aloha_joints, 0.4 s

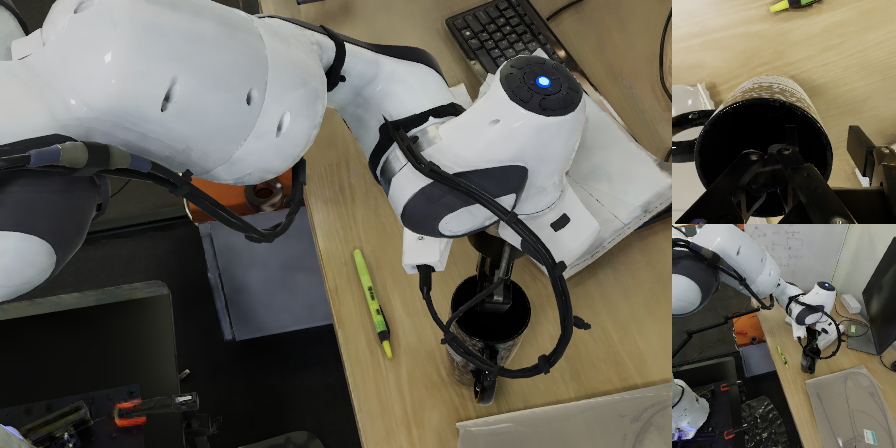R joints 10 16 1 -120 -1 136 26, 574 112 132, 0 0 -100, 26 96 0, 45. Camera 318 -324 1011, 10 53 -84, 98 -19 0
[0.172, 0.279, 0.022, -2.086, -0.019, 2.377, 0.456, 0.51]

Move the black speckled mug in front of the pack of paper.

[0.172, 0.279, 0.022, -2.087, -0.019, 2.377, 0.456, 0.04]
